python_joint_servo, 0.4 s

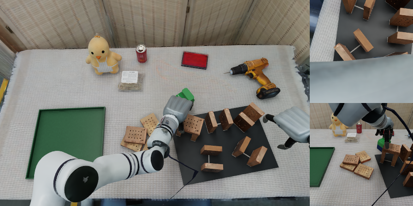R joints 47 -40 -23 -88 -91 54 23, 388 -417 198, -9 34 -94, 96 27 0, 82, tips -23 77 140, -28 147 150, -37 81 95, -41 87 70, -53 92 57. L joints -111 -99 -3 -66 -20 37 44, 467 -133 140, -15 -38 -91, 93 -37 0, 84, tips 0 75 139, 12 149 148, 23 82 97, 37 84 82, 59 86 88. Camera 197 -27 902, 41 1 -91, -3 -100 -2
right.servo_j([0.826, -0.699, -0.393, -1.541, -1.594, 0.944, 0.401])
right.gripper.move(0.082)
right.move_thumb(-0.023, 0.077, 0.140)
right.move_index(-0.028, 0.147, 0.150)
right.move_middle(-0.037, 0.081, 0.095)
right.move_ring(-0.041, 0.087, 0.070)
right.move_little(-0.053, 0.092, 0.057)
left.servo_j([-1.934, -1.724, -0.052, -1.152, -0.342, 0.651, 0.764])
left.gripper.move(0.084)
left.move_thumb(0.000, 0.075, 0.139)
left.move_index(0.012, 0.149, 0.148)
left.move_middle(0.023, 0.082, 0.097)
left.move_ring(0.037, 0.084, 0.082)
left.move_little(0.059, 0.086, 0.088)

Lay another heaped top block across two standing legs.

right.gripper.move(0.087)
right.move_thumb(-0.023, 0.078, 0.140)
right.move_index(-0.028, 0.146, 0.150)
left.servo_j([-1.832, -1.579, -0.067, -1.418, -0.091, 0.741, 0.698])
left.gripper.move(0.090)
left.move_thumb(0.000, 0.076, 0.139)
